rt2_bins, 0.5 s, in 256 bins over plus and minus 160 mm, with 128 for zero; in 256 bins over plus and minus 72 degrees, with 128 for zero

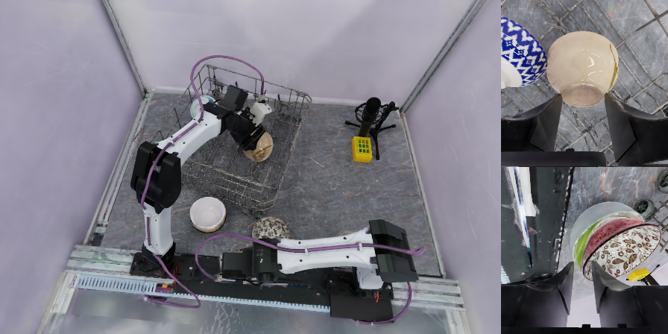R 45 -25 99, 33 4 -94, 91 26 33, 26. L 420 70 139, 35 -52 -78, -83 -56 0, 57. Camera -161 27 940, 51 4 -86, 9 -100 1

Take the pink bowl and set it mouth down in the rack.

0 128 128 129 128 128 128 255 128 128 128 128 128 128 45
